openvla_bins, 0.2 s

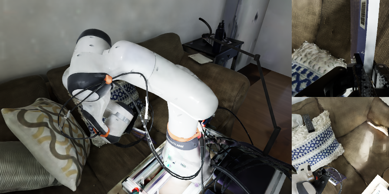R -89 179 1188, 34 46 82, -42 85 -30, 12. Camera 1158, 0 -82 -57

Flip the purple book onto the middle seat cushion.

128 128 128 128 128 128 1
